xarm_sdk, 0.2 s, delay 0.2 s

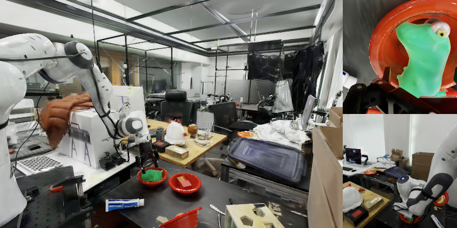R 562 201 78, 5 -33 -94, 98 22 -2, 87. Camera 168 -564 577, 56 80 -20, 82 -57 0
arm.set_servo_cartesian([562.1, 201.5, 77.7, -178.7, 19.4, 103.0])
arm.set_gripper_position(848)

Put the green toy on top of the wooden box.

arm.set_servo_cartesian([573.4, 198.1, 48.1, -179.7, 20.1, 101.6])
arm.set_gripper_position(850)
